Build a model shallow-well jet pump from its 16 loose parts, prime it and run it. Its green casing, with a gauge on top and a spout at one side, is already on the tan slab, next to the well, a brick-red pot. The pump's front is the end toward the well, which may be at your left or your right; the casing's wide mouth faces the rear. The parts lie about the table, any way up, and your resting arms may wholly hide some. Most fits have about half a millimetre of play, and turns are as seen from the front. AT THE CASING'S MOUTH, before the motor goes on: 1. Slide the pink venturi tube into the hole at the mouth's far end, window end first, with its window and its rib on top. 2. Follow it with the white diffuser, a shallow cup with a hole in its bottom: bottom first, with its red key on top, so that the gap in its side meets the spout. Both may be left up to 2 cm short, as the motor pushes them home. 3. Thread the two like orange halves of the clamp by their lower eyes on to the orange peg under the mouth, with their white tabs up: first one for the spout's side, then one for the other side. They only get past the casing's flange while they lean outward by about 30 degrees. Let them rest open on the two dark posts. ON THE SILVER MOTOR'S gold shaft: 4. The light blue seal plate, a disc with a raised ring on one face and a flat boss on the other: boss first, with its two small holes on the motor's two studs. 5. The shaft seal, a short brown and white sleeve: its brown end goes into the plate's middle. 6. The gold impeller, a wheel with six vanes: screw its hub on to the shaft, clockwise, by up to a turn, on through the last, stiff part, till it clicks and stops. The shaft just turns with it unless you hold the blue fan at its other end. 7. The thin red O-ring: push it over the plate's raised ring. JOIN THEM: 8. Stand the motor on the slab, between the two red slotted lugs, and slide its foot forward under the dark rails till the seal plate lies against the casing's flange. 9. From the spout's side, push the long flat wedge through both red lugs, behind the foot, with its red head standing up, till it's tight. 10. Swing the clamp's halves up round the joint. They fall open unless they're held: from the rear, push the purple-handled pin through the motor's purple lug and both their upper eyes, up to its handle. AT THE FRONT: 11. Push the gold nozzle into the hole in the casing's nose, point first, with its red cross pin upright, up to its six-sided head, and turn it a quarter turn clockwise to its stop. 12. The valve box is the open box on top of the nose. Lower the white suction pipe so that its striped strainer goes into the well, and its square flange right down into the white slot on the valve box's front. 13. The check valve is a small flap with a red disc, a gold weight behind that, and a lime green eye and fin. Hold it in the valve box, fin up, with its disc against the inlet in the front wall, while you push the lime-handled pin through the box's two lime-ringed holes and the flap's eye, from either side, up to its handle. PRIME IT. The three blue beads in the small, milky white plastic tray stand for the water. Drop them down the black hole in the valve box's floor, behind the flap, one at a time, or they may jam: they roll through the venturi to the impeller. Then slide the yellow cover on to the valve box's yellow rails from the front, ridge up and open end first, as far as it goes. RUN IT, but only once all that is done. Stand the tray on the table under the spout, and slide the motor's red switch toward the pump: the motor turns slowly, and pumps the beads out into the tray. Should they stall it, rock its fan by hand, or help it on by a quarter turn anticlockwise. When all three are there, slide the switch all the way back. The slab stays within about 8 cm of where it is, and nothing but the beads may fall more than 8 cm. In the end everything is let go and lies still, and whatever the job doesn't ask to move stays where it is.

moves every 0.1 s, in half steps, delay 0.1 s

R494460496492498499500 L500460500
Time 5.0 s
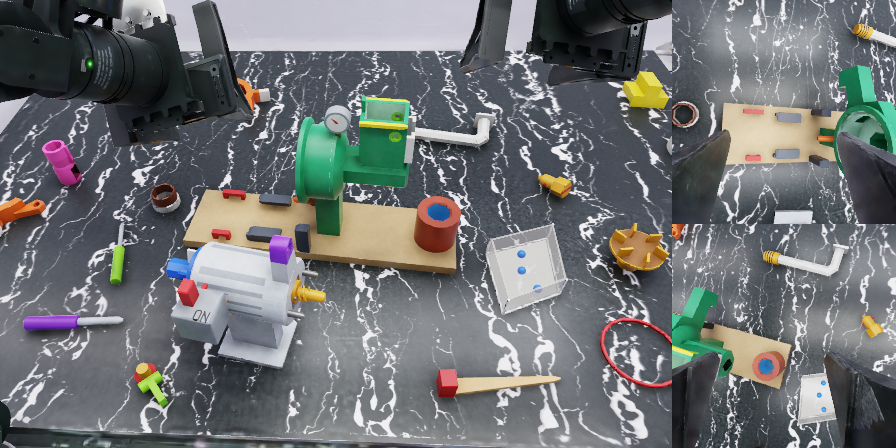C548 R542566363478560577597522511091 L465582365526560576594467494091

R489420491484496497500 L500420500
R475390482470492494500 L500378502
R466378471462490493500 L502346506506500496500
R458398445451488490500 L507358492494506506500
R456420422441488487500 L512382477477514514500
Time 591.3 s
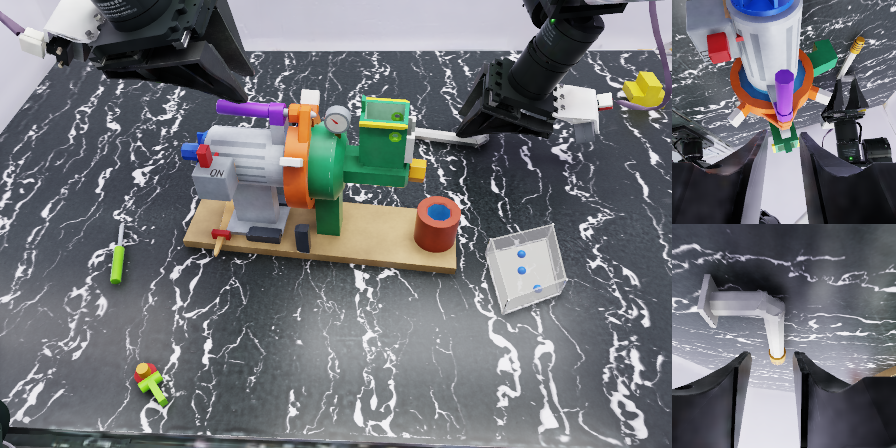C548 R545612399474595518480513403037 L475569356528594520513476596028

R492532503
R490534503
R490532501
R488528499
R488524499
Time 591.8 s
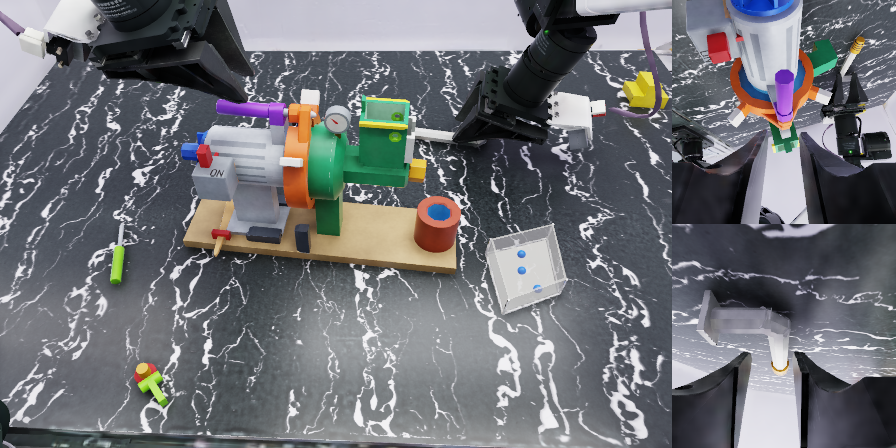C548 R544617400474595519480513403037 L475569356528594520513476596028

R488526499
R488528497
R490526495
R492520493
R495514492
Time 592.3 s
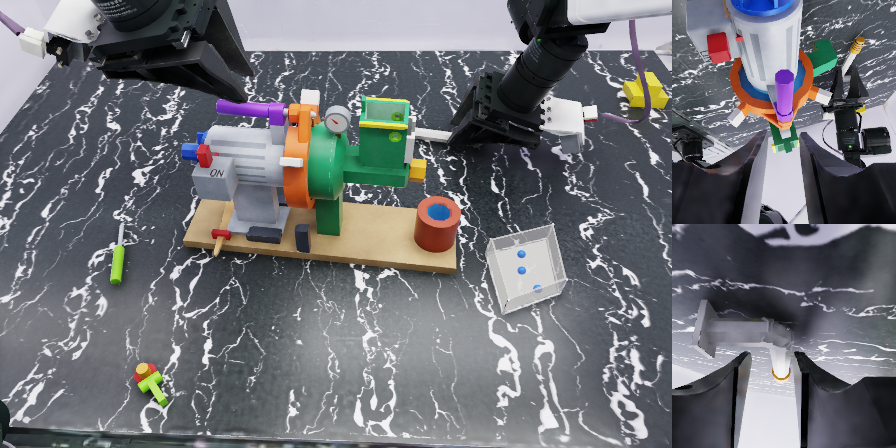C548 R543619401473594519480514403037 L475569356528594520513476596028

R495514492
R497512492
R497512490
R497512490
R499512492
R500506496
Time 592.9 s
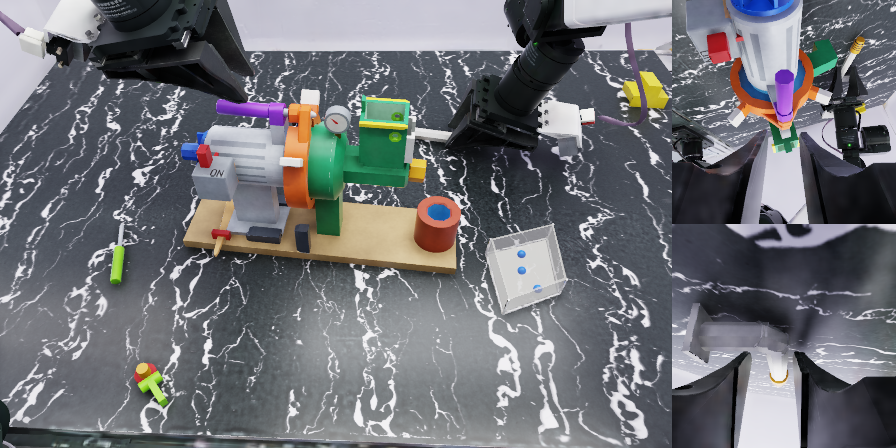C548 R542620400474595518480513403037 L475569356528594520513476596028

hold
R502500498500500500463
R502500498500500500463
R502500500500500500476
R502500500500500500485
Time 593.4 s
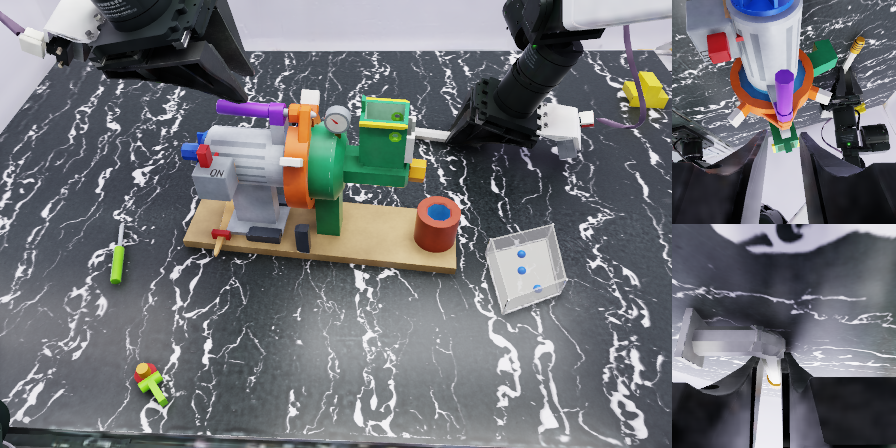C548 R542621400474595518480513403016 L475569356528594520513476596028

R502500500500500500485
R502500500500500500485
R502488500
R502474500
R502462498
R504450500
R502450502
R502452504
R501454510508500501490
R501452512508500501490
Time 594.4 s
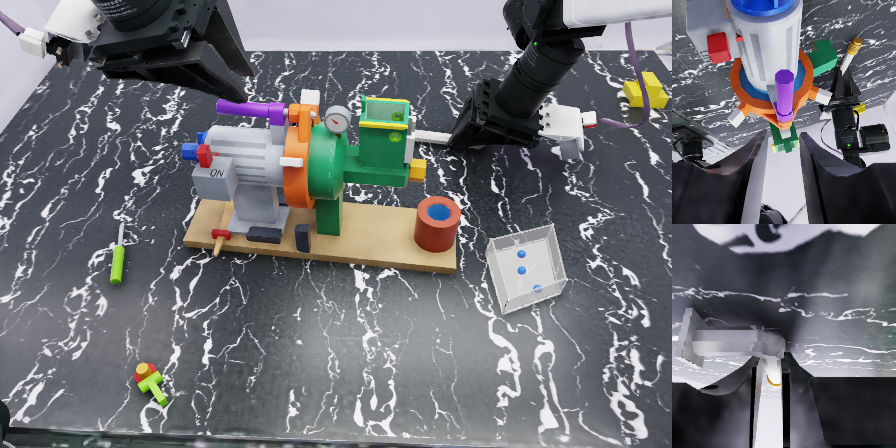C548 R543620398474595515480510403016 L475569356528594520513476596028

R501452514508500501490
R501454512508500501490
R499454514510500501490
R499460512510500503490
R497466510508500503490
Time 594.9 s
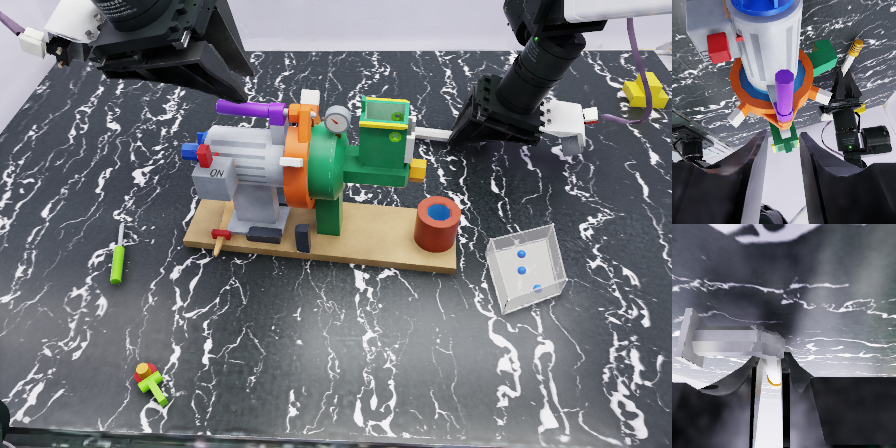C548 R543618399474596515480510403016 L475569356528594520513476596028

R497472510506500502490
R498482506
R500496502
R500506496
R500508496
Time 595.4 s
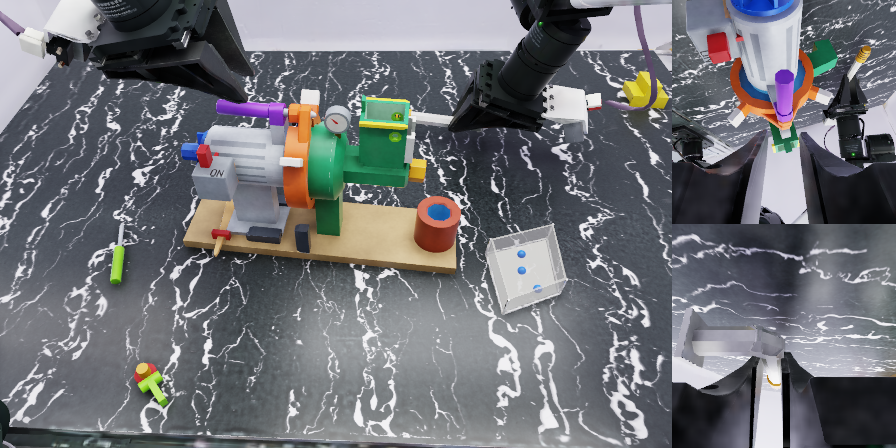C548 R542614400474595518480513403016 L475569356528594520513476596028

R500508496
R500508498
R500508496
R500506498
R500506498
R498506498
R498506498
R497462490507492487490
R497418484514482475490
R498376474521474464490
R492342469527468458490
R491332467532466456490
R495346458528466454490
R502370450524468452490
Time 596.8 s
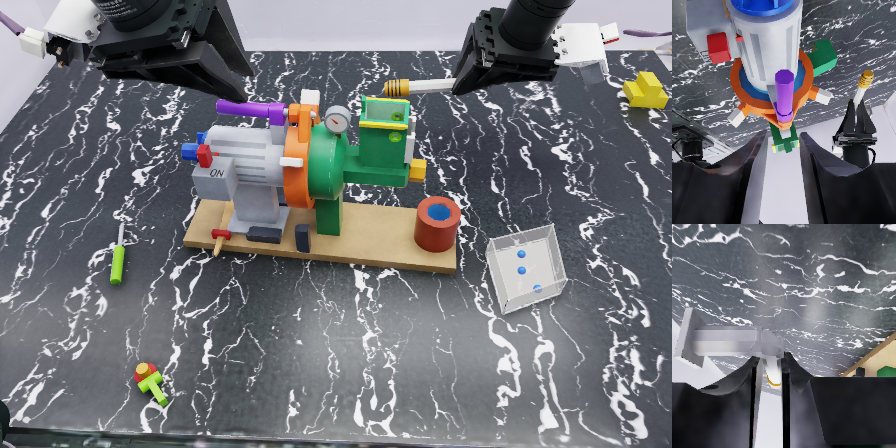C548 R539589395488595530500530405016 L475569356528594520513476596028

R504386448522470450490
R504392446522470448490
R504388448524470448490
R506386450526470448490
R508388450528470448490
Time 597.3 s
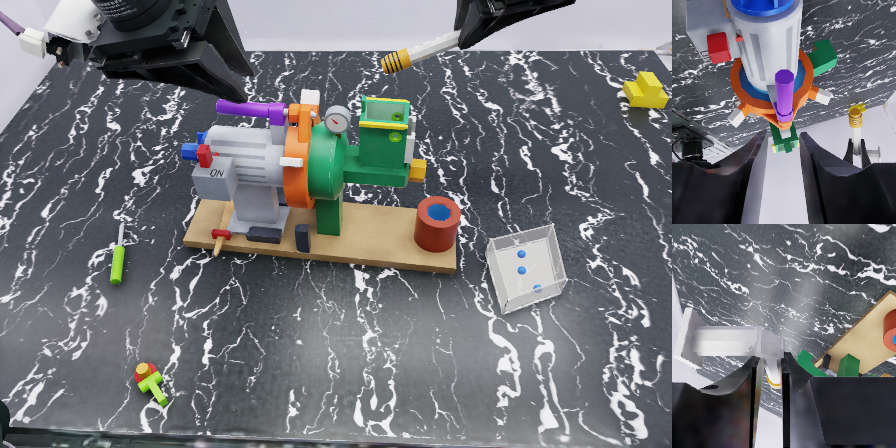C548 R536568385504591542527539412016 L475569356528594520513476596028

R510396451528470448490
R510402453528472448490
R508408454528472448490
R507410458530472448490
R509418459530474448490
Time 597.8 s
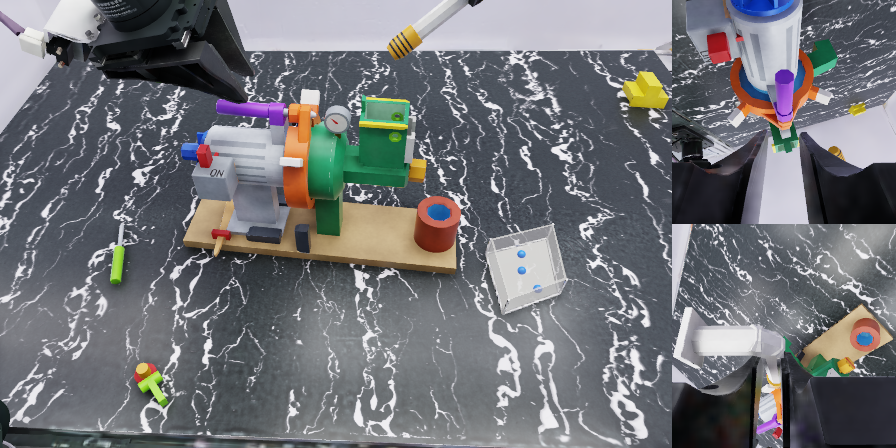C548 R534552375515581557554541427016 L475569356528594520513476596028

R509422461532474448490
R509434461532474448490
R509448463532476446490
R504466470532476446490
R498474478534476449490
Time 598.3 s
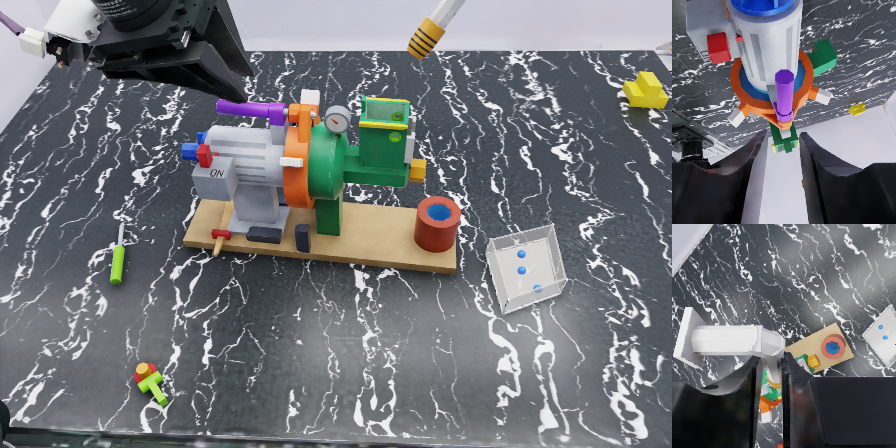C548 R533540362520567572577534447016 L475569356528594520513476596028

R495490484536476451490
R493500485538476453490
R491522489540478455490
R489536493542478457490
R489524507537486469490
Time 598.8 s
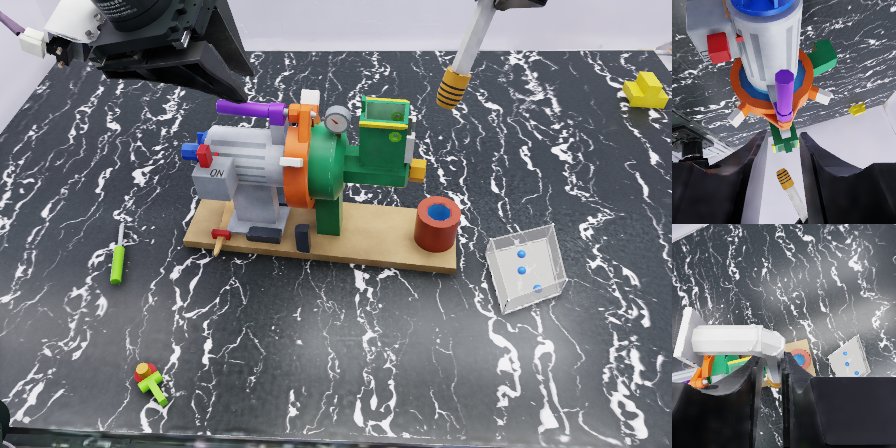C548 R532547353519551584594516469016 L475569356528594520513476596028

R489528515534490477490
R486530521531494482490
R487556513530492480490
R487540511525496486490
R487540515525498490490
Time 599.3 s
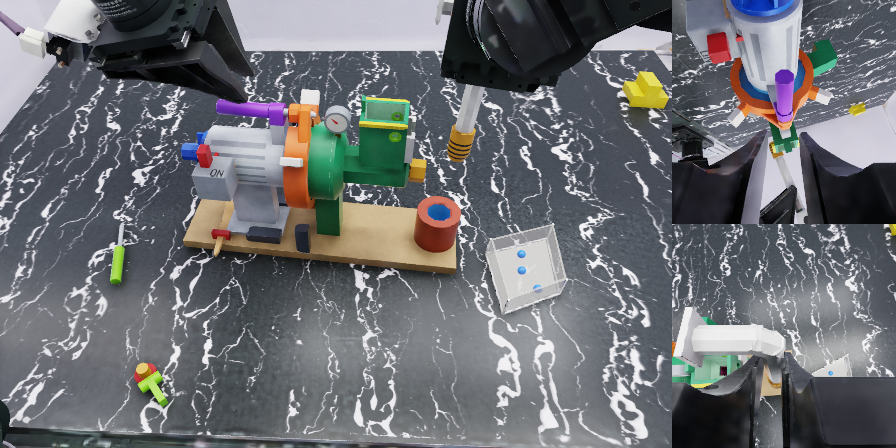C548 R531561351516540590598503481016 L475569356528594520513476596028

R489534517525500494490
R493546513523500494490
R493546511519500493490
R493520513518502499490
R493512513518504501490
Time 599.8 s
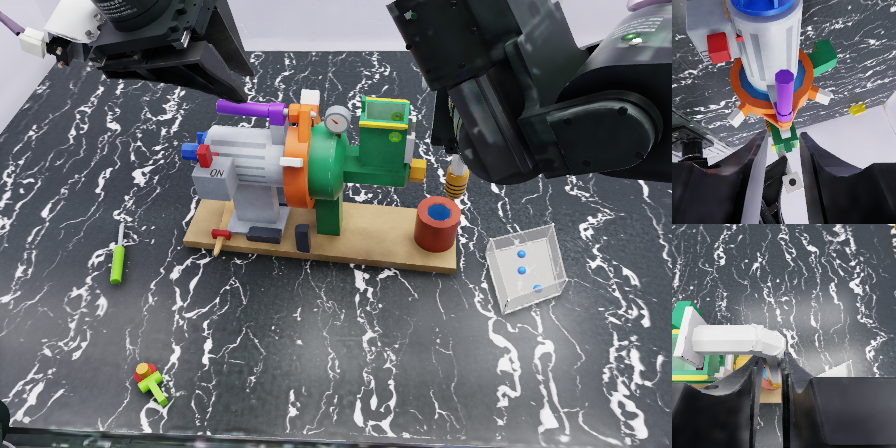C548 R531572352514534593599499486016 L475569356528594520513476596028

R495512512516504501490
R497520510512504499490
R499522508510504499490
R497518508510504499490
R497520508508506499490
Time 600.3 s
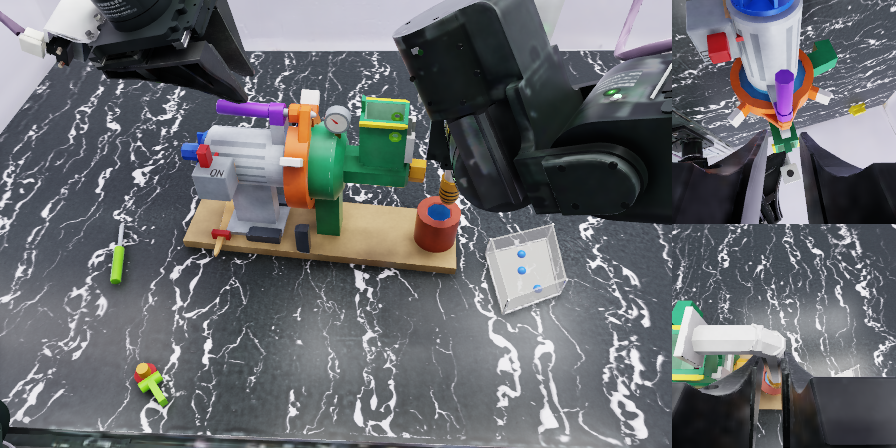C548 R530574352512531594599501487016 L475569356528594520513476596028

R499522508508506497490
R499522508506506496490
R499526508506506494490
R500522506504506494490
R500518506504506494490
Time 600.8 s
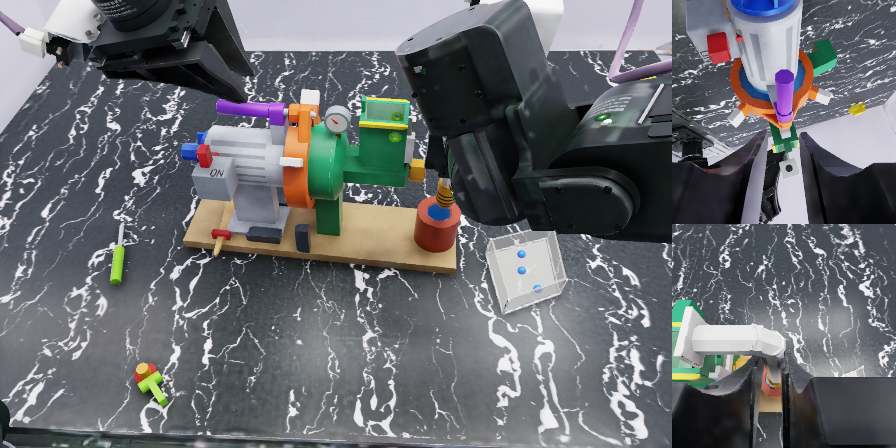C548 R530576353512529595599502487016 L475569356528594520513476596028

R502514506504506496490
R502512506504506494490
R502514504504506494490
R502514504504506494490
R502514504502504494490
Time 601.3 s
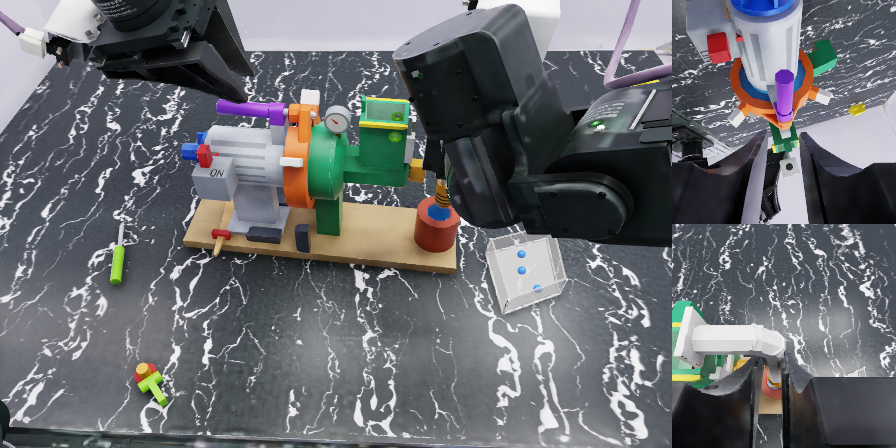C548 R530577353513528595599501486016 L475569356528594520513476596028

R502506504
R502498502
R502496500
hold
hold
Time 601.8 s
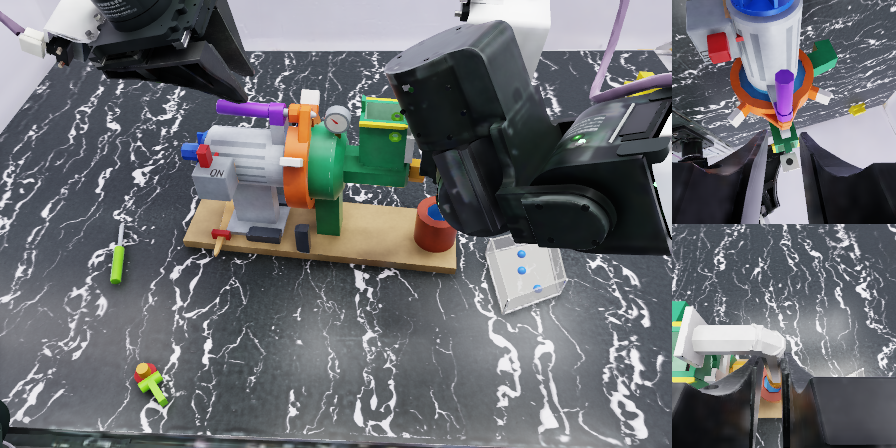C548 R530578353515527595599500485016 L475569356528594520513476596028

hold
R500504500
R498506500
R498508500500500502490
R496510500
R494512502
R494512502
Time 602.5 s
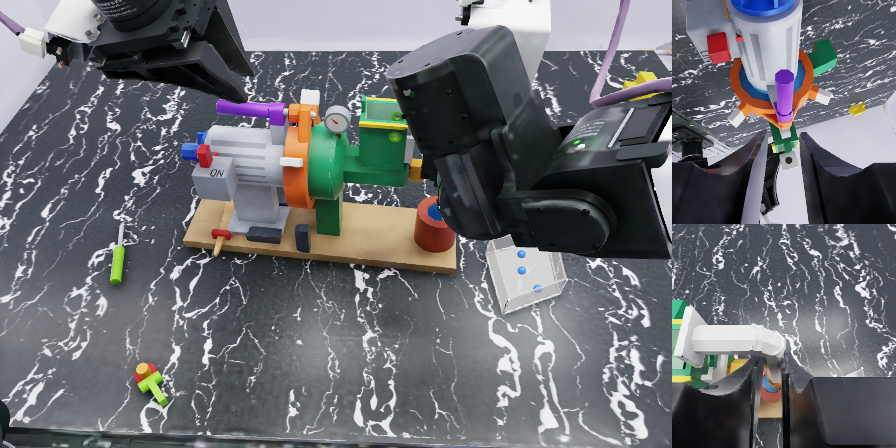C548 R530579353515527595599499485016 L475569356528594520513476596028

R492514501
R492512501
R492512501
R494512502
R494512502
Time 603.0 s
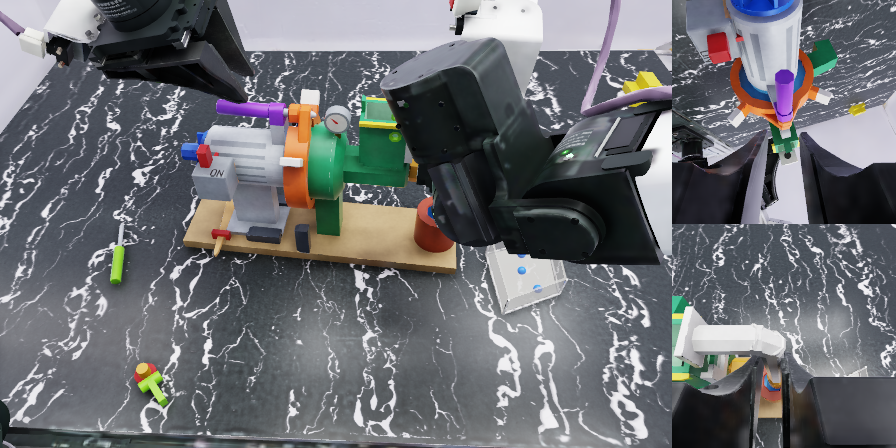C548 R529581353515527595599499485016 L475569356528594520513476596028

R496514500
R496514500
R496514500
R496512502
R496514502
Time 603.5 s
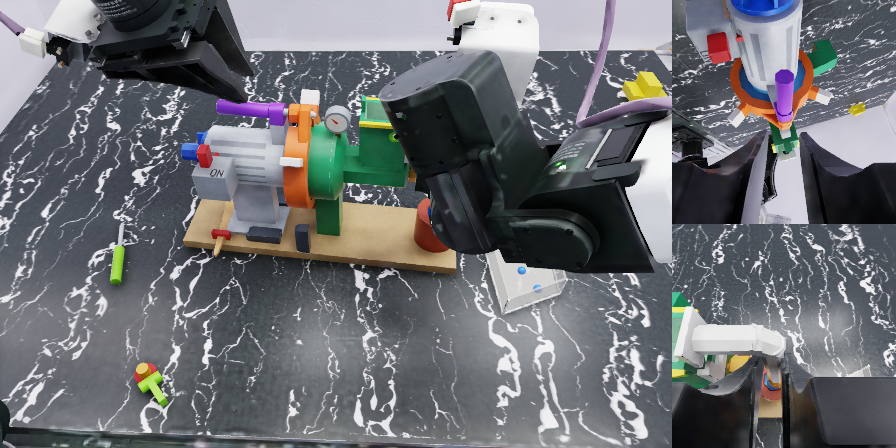C548 R529583353515527595599499485016 L475569356528594520513476596028

R496514502
R498514500
R498512500
R498508500
R498508500
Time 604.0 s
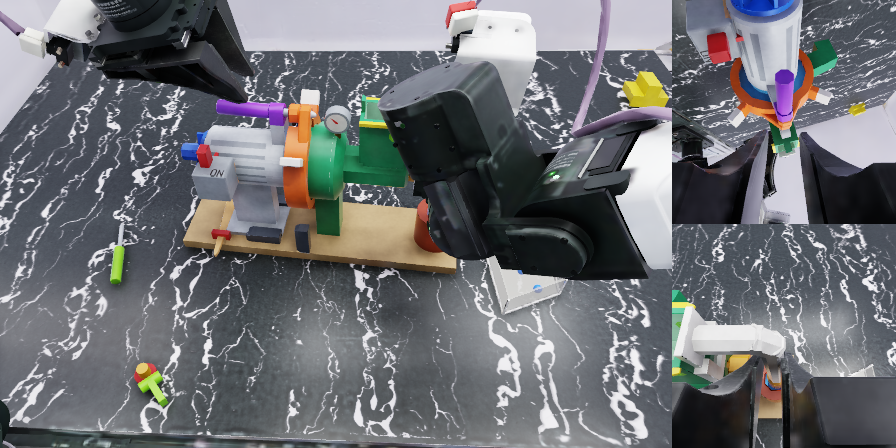C548 R529584353514526595599500485016 L475569356528594520513476596028

R498506500
R498506500
R498506500
R498504500
hold
